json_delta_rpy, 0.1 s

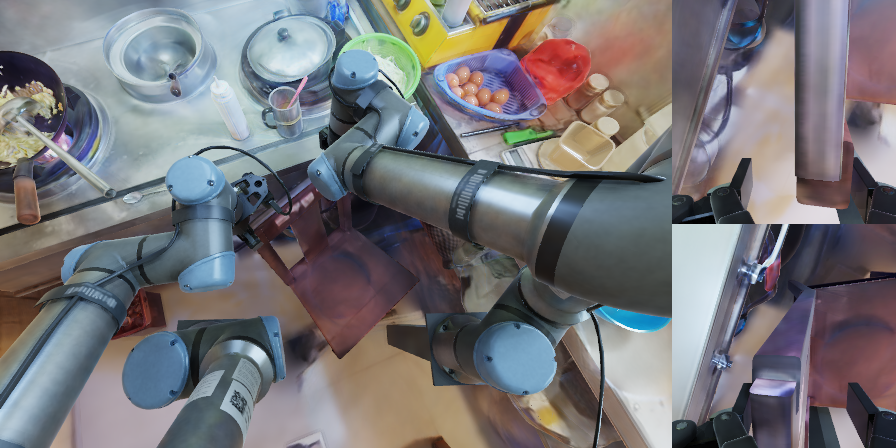R 456 -17 82, -6 7 -100, -74 -67 0, 65. L 282 218 80, 4 3 -100, -74 -67 -5, 65. Camera 68 12 765, 32 -2 -95, -3 -100 2

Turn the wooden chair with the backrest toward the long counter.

{"right": {"position": {"x": 0.5, "y": -1.0, "z": 0.2}, "rotation": {"roll": -0.1, "pitch": -0.2, "yaw": -0.2}, "grip": 0.73}, "left": {"position": {"x": 1.8, "y": -0.3, "z": 0.3}, "rotation": {"roll": -0.1, "pitch": 0.2, "yaw": -0.6}, "grip": 0.73}}
